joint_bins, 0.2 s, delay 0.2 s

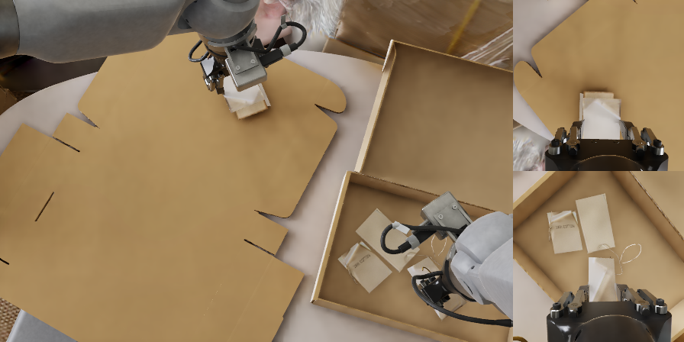R joints 34 49 -139 89 83 -13 -6, 350 -388 55, 1 0 -100, 82 -57 1, 36. L joints -1 -86 68 -46 14 0 60, 541 -10 49, 3 -4 -100, -70 72 -5, 50. Camera 147 -187 1118, 25 9 -96, 35 -94 0

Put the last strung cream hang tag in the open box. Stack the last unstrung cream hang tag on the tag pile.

122 130 130 123 129 130 128 86 130 125 129 134 128 125 126 127
